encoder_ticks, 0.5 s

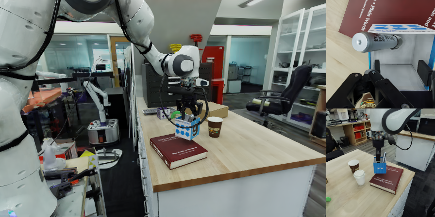R joints 9 27 8 -103 -4 131 -10, 630 184 157, 1 1 -100, -48 88 0, 60. Camera 238 -474 439, 35 89 -28, 93 -37 -2
2146,2353,2143,875,2007,3539,1935,60

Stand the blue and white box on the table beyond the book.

2117,2476,2112,1078,2012,3455,1931,60
